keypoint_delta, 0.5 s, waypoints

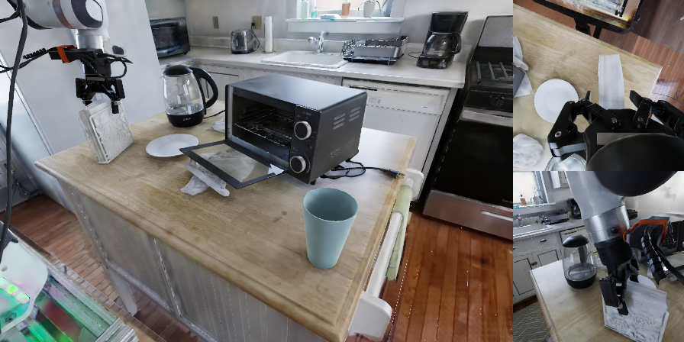R -494 278 810, -5 95 -30, -98 1 19, 88. Camera 415, -2 53 85, 100 4 0

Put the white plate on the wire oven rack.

R535436489481512510480496539
